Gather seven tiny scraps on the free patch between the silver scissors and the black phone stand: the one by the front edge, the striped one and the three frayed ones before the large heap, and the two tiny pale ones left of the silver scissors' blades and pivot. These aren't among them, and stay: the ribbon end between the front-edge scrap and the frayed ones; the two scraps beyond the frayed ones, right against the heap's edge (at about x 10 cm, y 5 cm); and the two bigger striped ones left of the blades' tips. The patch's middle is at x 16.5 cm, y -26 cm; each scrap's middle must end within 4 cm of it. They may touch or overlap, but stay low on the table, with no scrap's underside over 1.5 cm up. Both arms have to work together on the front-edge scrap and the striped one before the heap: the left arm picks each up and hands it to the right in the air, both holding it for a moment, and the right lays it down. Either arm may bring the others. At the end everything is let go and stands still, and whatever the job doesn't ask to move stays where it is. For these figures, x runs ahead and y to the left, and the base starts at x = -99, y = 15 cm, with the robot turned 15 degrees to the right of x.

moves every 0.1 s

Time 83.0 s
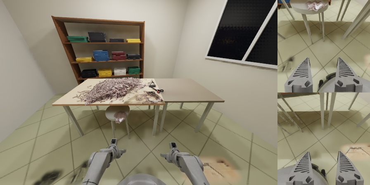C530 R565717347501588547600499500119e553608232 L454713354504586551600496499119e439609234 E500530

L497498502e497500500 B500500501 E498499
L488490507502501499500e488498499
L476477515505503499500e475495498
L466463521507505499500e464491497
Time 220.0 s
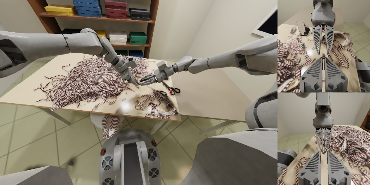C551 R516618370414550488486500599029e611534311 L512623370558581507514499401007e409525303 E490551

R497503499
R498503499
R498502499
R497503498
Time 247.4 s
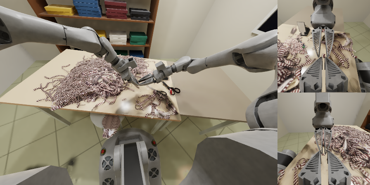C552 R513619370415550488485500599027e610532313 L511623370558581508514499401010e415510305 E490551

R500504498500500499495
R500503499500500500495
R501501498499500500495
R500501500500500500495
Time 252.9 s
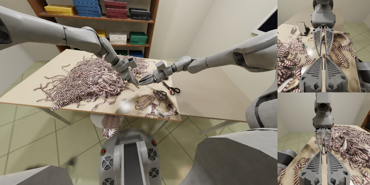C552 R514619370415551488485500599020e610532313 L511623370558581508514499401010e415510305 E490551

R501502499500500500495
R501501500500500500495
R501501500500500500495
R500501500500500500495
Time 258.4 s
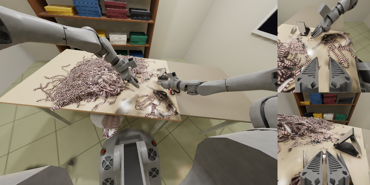C552 R559642401459560569586500551014e627534287 L511623370558581508514499401047e415510305 E490551

R501504501
R501508502
R500509501
R498506501
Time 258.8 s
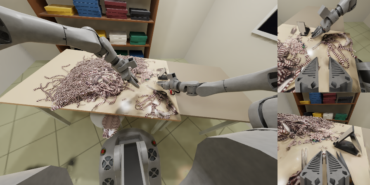C552 R560645401460560569587500550014e627535288 L511623370558581508514499401047e415510305 E490551

R498504501
R498502502
R498501502
R498500502
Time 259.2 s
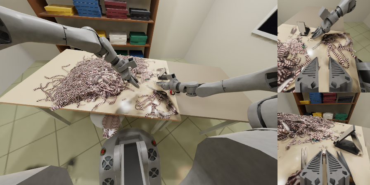C552 R560646401460560569587500550014e626535289 L511623370558581508514499401047e415510305 E490551

R499500501501499501514
R499500501500500501509
R498499501
R498499501
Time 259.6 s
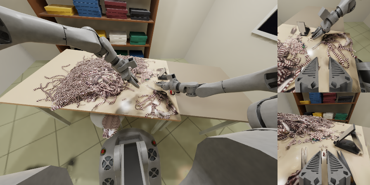C552 R560646401459560569586501550023e626535289 L511623370558581508514499401047e415510305 E490551

R499499502
hold
R500497501
R500494500
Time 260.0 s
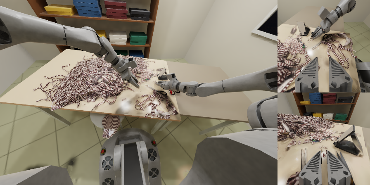C552 R560645402459559570587501550023e626535289 L511623370558581508514499401047e415510305 E490552

R500490499
R500488498
R499491499
R499490499e503501490
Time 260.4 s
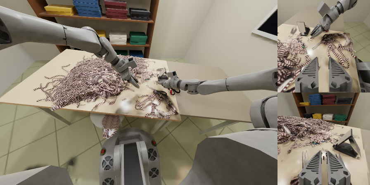C552 R560641402460559570587501550023e628534286 L511623370558581508514499401047e415510305 E490552

R500490497e504501487
R500490500
R499489501
R499488499
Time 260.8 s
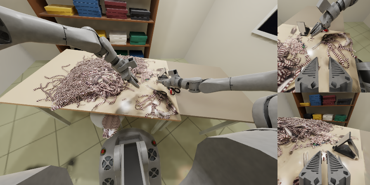C552 R560636402460559570587501550023e629534283 L511623370558581508514499401047e415510305 E490552

R500492498
R500490499
R499489498
R499491499
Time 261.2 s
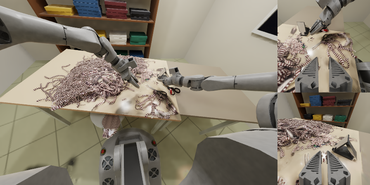C552 R560632402460559570587501550023e629534280 L511623370558581508514499401047e415510305 E490552

R499491499
R500490497
R500492498
R499496499501499500531
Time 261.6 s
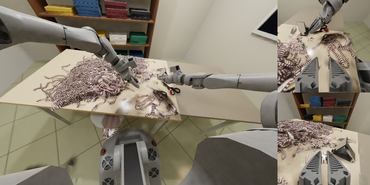C552 R560628402459559570587501550030e630535277 L511623370558581508514499401047e415510305 E490552

R499500498500499499531
R499501498500499500518
R500502498
R501503498
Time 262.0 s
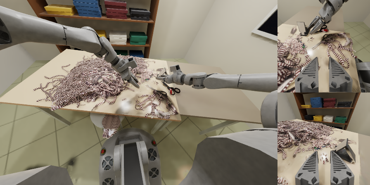C552 R559627403459558570586500551053e630535277 L511623370558581508514499401047e415510305 E490552

R501504497
R501504497
R500503498
R500502499
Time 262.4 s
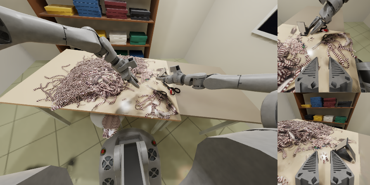C552 R560628402459559570586500551054e630535276 L511623370558581508514499401047e415510305 E490552

hold
hold
hold
hold
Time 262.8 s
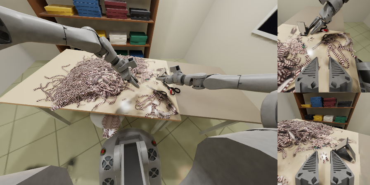C552 R560628402459559570586500551054e630535276 L511623370558581508514499401047e415510305 E490552

hold
hold
hold
hold
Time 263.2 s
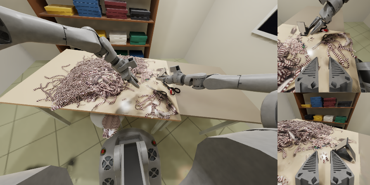C552 R560628402459559570586500551054e630535276 L511623370558581508514499401047e415510305 E490552

hold
hold
hold
hold
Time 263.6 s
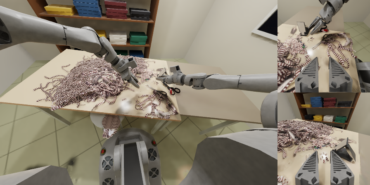C552 R560628402459559570586500551054e630535276 L511623370558581508514499401047e415510305 E490552

done
